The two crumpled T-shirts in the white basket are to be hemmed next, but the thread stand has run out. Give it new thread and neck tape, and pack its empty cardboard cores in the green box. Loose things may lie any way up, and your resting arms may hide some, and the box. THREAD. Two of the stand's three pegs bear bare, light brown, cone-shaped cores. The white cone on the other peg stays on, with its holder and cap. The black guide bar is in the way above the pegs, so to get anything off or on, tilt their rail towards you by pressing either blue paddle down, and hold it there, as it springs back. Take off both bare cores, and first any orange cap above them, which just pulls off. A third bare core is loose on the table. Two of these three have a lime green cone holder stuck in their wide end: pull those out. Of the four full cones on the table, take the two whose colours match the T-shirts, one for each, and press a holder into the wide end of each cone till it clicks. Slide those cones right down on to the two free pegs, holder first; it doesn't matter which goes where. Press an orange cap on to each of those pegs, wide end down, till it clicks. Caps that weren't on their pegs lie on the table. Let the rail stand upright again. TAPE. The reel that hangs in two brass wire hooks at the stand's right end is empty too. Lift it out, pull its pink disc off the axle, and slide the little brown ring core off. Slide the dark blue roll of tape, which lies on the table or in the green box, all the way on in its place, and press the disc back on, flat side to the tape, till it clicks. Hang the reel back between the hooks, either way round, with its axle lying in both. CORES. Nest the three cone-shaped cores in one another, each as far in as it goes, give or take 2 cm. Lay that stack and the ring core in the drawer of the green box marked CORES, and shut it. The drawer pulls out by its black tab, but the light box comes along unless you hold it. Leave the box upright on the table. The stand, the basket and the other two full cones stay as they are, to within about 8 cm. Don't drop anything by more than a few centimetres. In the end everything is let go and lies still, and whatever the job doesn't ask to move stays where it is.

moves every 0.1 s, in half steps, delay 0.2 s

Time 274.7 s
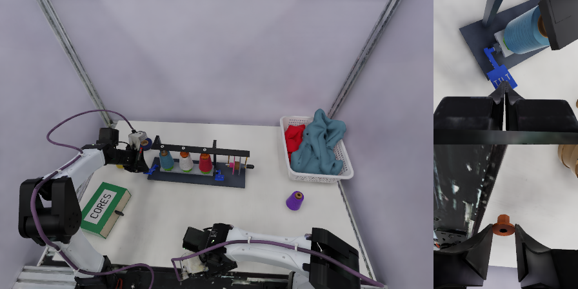C551 R514704293491600500468497595035 L433693374559570540578464448000

R480458516490506534490 L586408446501518453500
R478460517491504537490 L587404444504520453540
R469460519492504542490 L587404444502520452540
R469464519494504543490 L582406448504518453540
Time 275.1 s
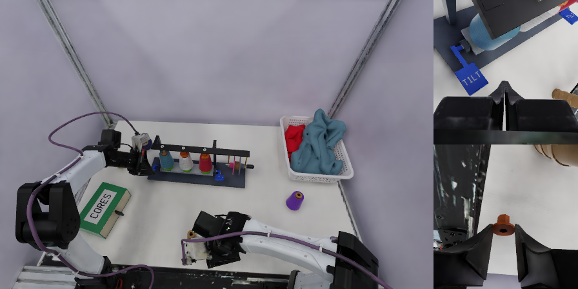C551 R514699296479598497475497597035 L442688366571563532568450447006

R468464520496502545490 L582404445502518452512
R468464520497500546490 L583402443503520450508
R466464521498498544490 L579402450506518452500
R465462523500498545490 L579400450508520450500
